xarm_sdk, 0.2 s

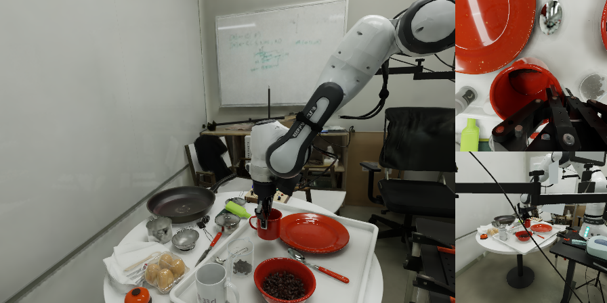R 623 20 114, 1 0 -100, -8 100 0, 8. Camera 318 734 583, 50 -82 -27, -86 -51 -5
arm.set_servo_cartesian([623.1, 20.4, 113.8, -179.8, 0.6, -175.7])
arm.set_gripper_position(77)

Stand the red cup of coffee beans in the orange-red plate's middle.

arm.set_servo_cartesian([616.4, 18.0, 124.3, -180.1, -0.1, -175.6])
arm.set_gripper_position(0)
